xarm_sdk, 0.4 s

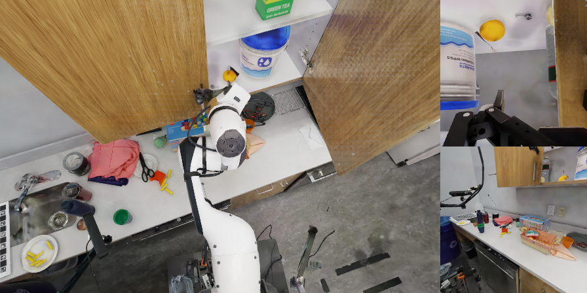R 716 -68 689, 88 -3 -47, 3 100 0, 89. Camera 202 4 1356, 39 -7 -92, -17 -99 0
arm.set_servo_cartesian([716.3, -67.8, 689.3, -179.8, 61.9, 178.5])
arm.set_gripper_position(850)

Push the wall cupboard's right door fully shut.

arm.set_servo_cartesian([655.7, -80.1, 689.5, -180.0, 61.9, 178.2])
arm.set_gripper_position(848)
